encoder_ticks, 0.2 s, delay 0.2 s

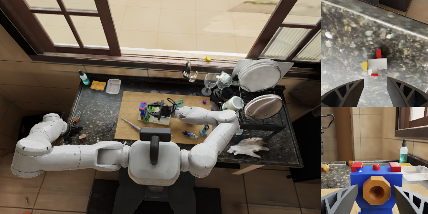R joints -13 -50 -32 -92 76 -39 22, 388 74 113, 13 99 1, 99 -13 -2, 42. L joints 70 45 -24 -115 62 -37 12, 182 515 98, 16 -6 -99, -31 95 -11, 37. Camera -178 -25 1209, 47 2 -88, 6 -100 1
1898,1483,1679,1002,2908,1600,2297,42,2845,2562,1780,742,2757,1631,2182,37

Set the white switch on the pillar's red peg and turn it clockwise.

1883,1507,1700,999,2896,1609,2313,42,2845,2562,1780,742,2757,1631,2182,66
